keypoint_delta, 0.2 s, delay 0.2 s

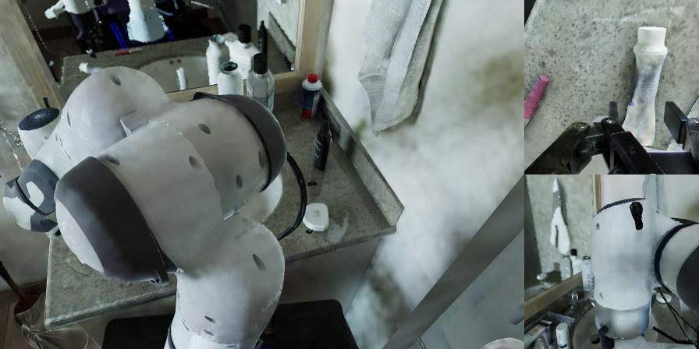R -375 765 498, 0 100 0, -74 1 67, 47. Camera 853, 1 75 66, 100 -1 0

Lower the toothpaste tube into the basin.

R485522501501501496497500506
